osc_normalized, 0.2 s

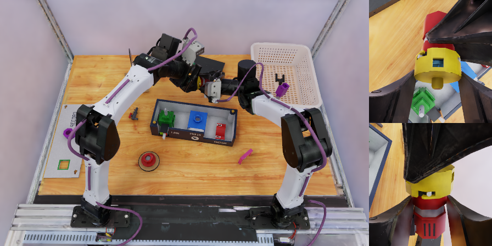R 449 -34 198, 26 94 -20, 63 -1 78, 44. L 437 2 214, 40 -63 -66, -78 -62 12, 58. Camera -171 17 974, 50 1 -87, 1 -100 0

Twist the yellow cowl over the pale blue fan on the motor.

[0.000, 0.000, 0.000, 0.000, 0.005, -0.002, 1.00, -0.009, -0.003, -0.001, 0.084, -0.102, -0.066, 0.58]
